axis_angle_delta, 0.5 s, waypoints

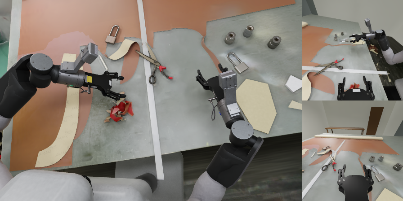R 469 -318 151, 92 27 -27, 28 -96 0, 70. L 399 2 178, 4 -75 -66, -97 -19 17, 70. Camera 148 -206 852, 28 14 -95, 4 -99 -13

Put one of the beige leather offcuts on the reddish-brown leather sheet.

left position: -2.1 2.2 -4.0; rotation: 0.99 -0.02 -0.11 17.8
